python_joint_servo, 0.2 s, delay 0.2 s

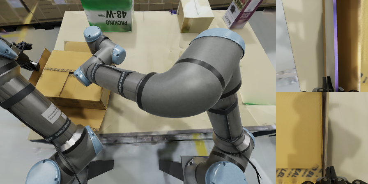R joints -37 -130 -80 -61 90 58, 534 187 184, 0 -1 -100, -8 -100 1, 4. L joints -45 -129 -86 -64 82 51, 573 647 142, -2 -21 -98, -8 -97 21, 4. Camera 64 -4 900, 44 0 -90, 1 -100 1
right.servo_j([-0.642, -2.264, -1.391, -1.061, 1.570, 1.010])
right.gripper.move(0.004)
left.servo_j([-0.777, -2.259, -1.499, -1.120, 1.436, 0.887])
left.gripper.move(0.004)

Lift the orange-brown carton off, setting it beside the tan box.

right.servo_j([-0.642, -2.204, -1.331, -1.177, 1.570, 1.009])
right.gripper.move(0.000)
left.servo_j([-0.777, -2.187, -1.452, -1.235, 1.436, 0.888])
left.gripper.move(0.000)
